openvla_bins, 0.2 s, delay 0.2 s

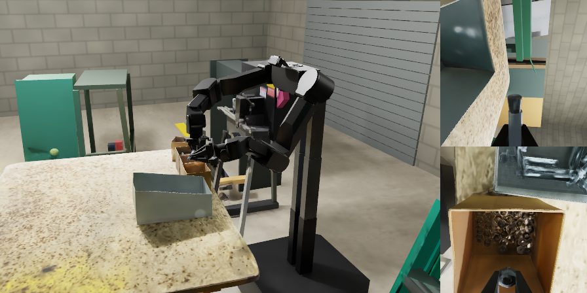R -102 49 1772, 1 98 18, -95 7 -32, 11. L -108 39 1572, -98 18 7, -19 -93 -33, 8. Camera 817, 0 -94 -34

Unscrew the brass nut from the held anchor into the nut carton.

129 152 135 129 130 127 0 128 128 128 128 128 128 0
